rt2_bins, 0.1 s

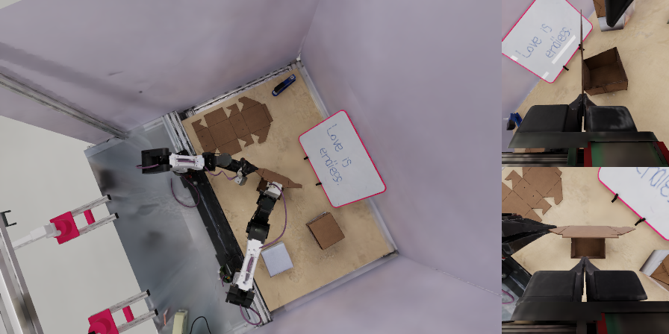R 311 7 197, 57 51 -65, 66 -75 -1, 0. L 309 130 132, 70 -67 -25, -69 -57 -44, 2. Camera 236 43 1490, 4 8 -100, 89 -45 0

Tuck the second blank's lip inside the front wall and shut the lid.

0 128 128 128 128 128 128 255 126 126 126 136 119 128 255
